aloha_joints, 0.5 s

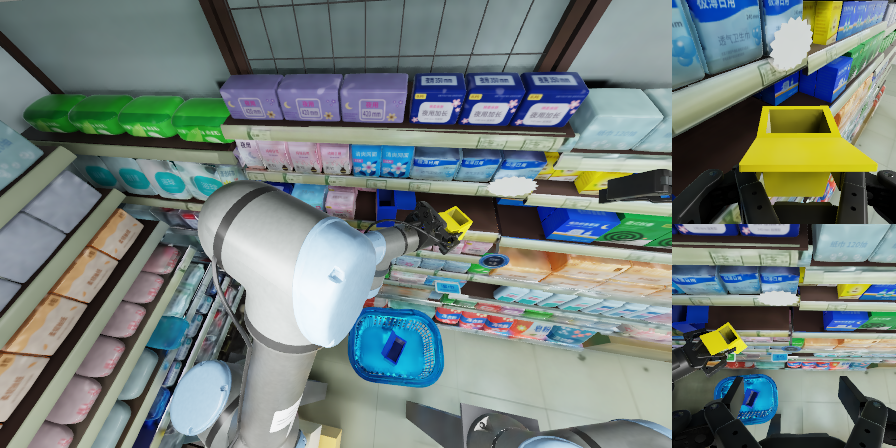R joints -72 -54 -111 -76 82 14, 375 -363 435, 50 1 -87, 2 -100 0, 88. L joints -114 -126 -122 42 65 11, 498 -189 140, 57 -72 -39, -79 -62 0, 63. Camera 68 1 765, 53 18 -83, 19 -98 -10
[-1.990, -2.195, -2.126, 0.728, 1.128, 0.186, 0.72, -1.257, -0.937, -1.944, -1.326, 1.431, 0.240, 1.00]

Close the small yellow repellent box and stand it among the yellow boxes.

[-1.819, -2.062, -2.178, 0.407, 0.659, 0.566, 0.26, -1.257, -0.937, -1.944, -1.326, 1.431, 0.240, 1.00]
